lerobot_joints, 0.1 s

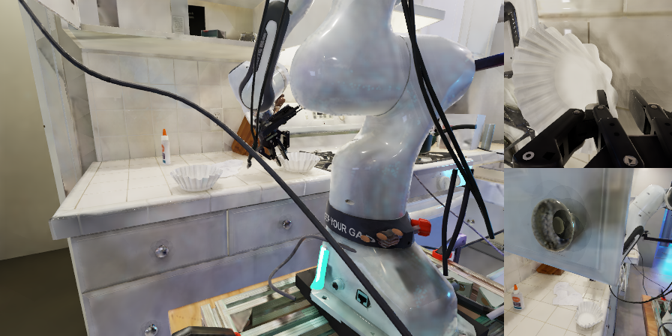R joints -12 9 5 -136 -49 138 32, 490 -141 45, 0 -49 -87, -1 87 -49, 28. Camera -270 316 234, 89 -40 -24, -41 -91 0
{"j1.pos": -11.8, "j2.pos": 8.7, "j3.pos": 4.6, "j4.pos": -136.1, "j5.pos": -48.7, "j6.pos": 138.4, "j7.pos": 32.4, "grip.pos": 32}

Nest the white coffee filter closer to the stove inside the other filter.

{"j1.pos": -12.0, "j2.pos": 8.9, "j3.pos": 4.4, "j4.pos": -136.3, "j5.pos": -49.1, "j6.pos": 139.2, "j7.pos": 32.6, "grip.pos": 32}
